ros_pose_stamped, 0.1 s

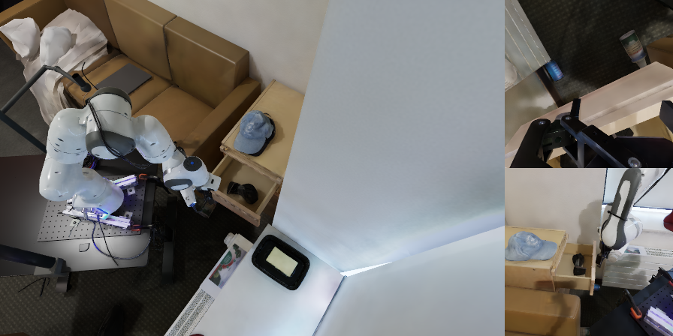R 439 33 -30, 3 1 -100, -42 91 -1, 85. Camera 622 -485 1258, 4 45 -89, 100 -7 0
pose: {position: {x: 0.4393, y: 0.0327, z: -0.0303}, orientation: {x: -0.213, y: 0.977, z: -0.001, w: 0.017}}
gripper: {position: 0.0854}

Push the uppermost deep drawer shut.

pose: {position: {x: 0.4226, y: 0.0238, z: -0.0323}, orientation: {x: -0.298, y: 0.954, z: 0.006, w: 0.013}}
gripper: {position: 0.0850}
